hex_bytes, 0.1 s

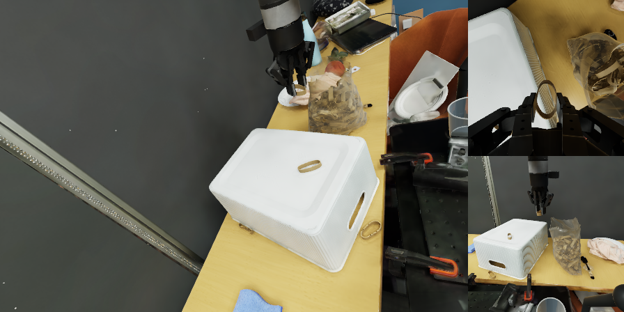R 25 285 551, -12 99 6, 86 7 51, 25. Camera 577, -31 57 76, 88 48 0

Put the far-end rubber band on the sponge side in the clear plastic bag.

81891F76580E8438D0D16
